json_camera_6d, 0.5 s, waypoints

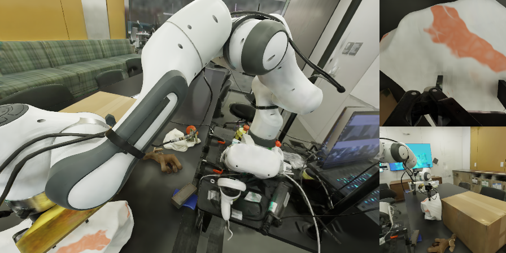R -308 270 392, -14 83 54, -55 39 -74, 69. Camera 678, 16 -83 -53
{"arm": {"position": [-0.308, 0.270, 0.392], "rotation": [0.825, 0.398, -0.401, -0.549, 0.394, -0.737], "gripper": 0.069}}

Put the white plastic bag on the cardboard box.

{"arm": {"position": [-0.317, 0.277, 0.392], "rotation": [0.824, 0.405, -0.395, -0.545, 0.378, -0.749], "gripper": 0.070}}
